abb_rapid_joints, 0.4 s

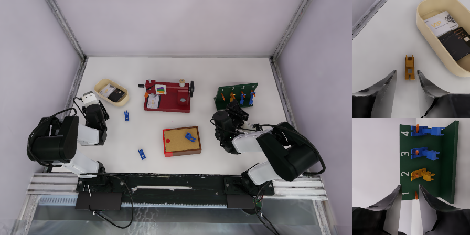R joints 32 85 17 40 67 105, 329 -268 122, 78 -60 -16, -24 -5 -97, 24. L joints 3 90 15 53 -23 -9, 334 386 53, 82 44 -36, 47 -88 -1, 31. Camera -147 -22 874, 48 2 -88, 2 -100 -1
T_ROB_R: MoveAbsJ [31.8,85.0,16.9,39.8,67.1,105.3], vmax, fine, tool0;
T_ROB_R: g_MoveTo 24.0;
T_ROB_L: MoveAbsJ [3.1,90.1,14.6,52.6,-22.9,-8.6], vmax, fine, tool0;
T_ROB_L: g_MoveTo 30.9;

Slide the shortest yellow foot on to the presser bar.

T_ROB_R: g_MoveTo 23.3;
T_ROB_L: MoveAbsJ [3.5,99.5,15.7,61.6,-22.3,-8.7], vmax, fine, tool0;
T_ROB_L: g_MoveTo 31.3;
